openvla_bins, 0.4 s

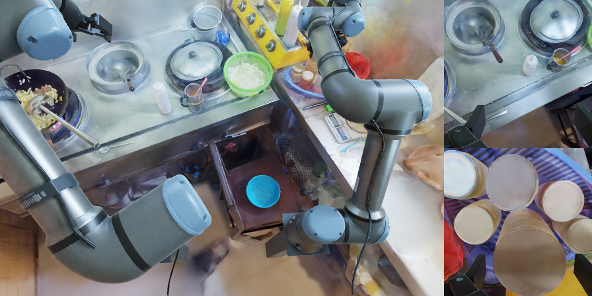R 457 -424 1164, 1 46 89, -100 1 0, 87. L -341 -289 659, 3 -1 100, 100 3 -3, 88. Camera 999, -1 -46 -89

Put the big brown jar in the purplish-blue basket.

127 93 60 128 128 128 255 128 128 128 128 128 128 255
